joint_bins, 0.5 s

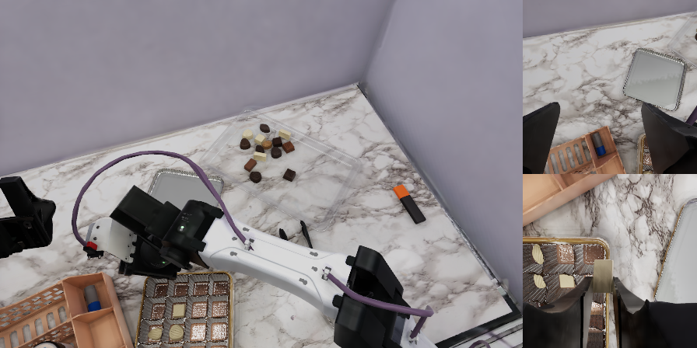R joints 47 134 124 -46 -16 -22, 366 122 115, 17 58 -80, 95 -30 -2, 19. L joints -6 84 88 -29 5 2, 434 251 336, 89 -18 -42, -19 -98 1, 87. Camera 122 -9 765, 50 -18 -85, -33 -94 0

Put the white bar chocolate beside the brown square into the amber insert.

145 130 128 128 135 134 22 128 128 128 128 128 128 255
